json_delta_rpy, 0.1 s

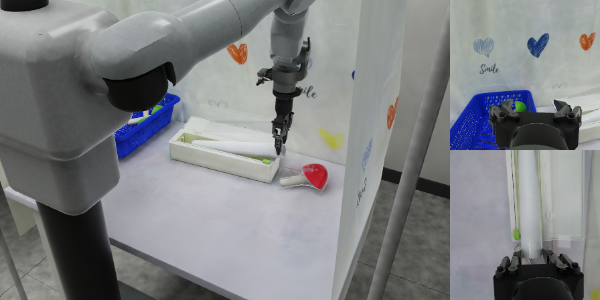R 553 -264 107, -7 -3 -100, 99 11 -7, 43. L 418 217 221, 96 -14 -25, -15 -99 0, 89. Camera -493 -652 840, 73 40 -56, 48 -88 0

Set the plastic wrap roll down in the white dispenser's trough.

{"right": {"position": {"x": -1.6, "y": 8.8, "z": 0.0}, "grip": 0.00}}
